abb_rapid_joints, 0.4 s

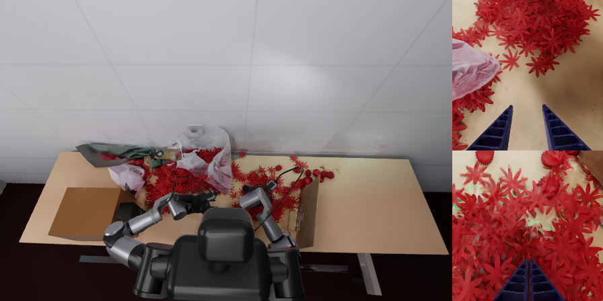R joints -24 -15 23 -106 12 103 -18, 396 -246 81, 39 -41 -82, -72 -69 0, 5. L joints -27 58 -42 -122 59 46 102, 328 55 127, 27 -64 -72, -92 -38 0, 39. Camera -35 -41 1359, 50 3 -87, 3 -100 -2
T_ROB_R: MoveAbsJ [-23.6,-15.4,23.0,-106.4,12.1,102.9,-17.9], vmax, fine, tool0;
T_ROB_R: g_MoveTo 4.8;
T_ROB_L: MoveAbsJ [-26.5,57.7,-42.4,-121.9,58.9,46.4,102.3], vmax, fine, tool0;
T_ROB_L: g_MoveTo 39.0;

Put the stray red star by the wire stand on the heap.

T_ROB_R: MoveAbsJ [-27.8,-15.7,25.5,-99.2,9.0,99.9,-14.7], vmax, fine, tool0;
T_ROB_R: g_MoveTo 0.0;
T_ROB_L: g_MoveTo 40.1;
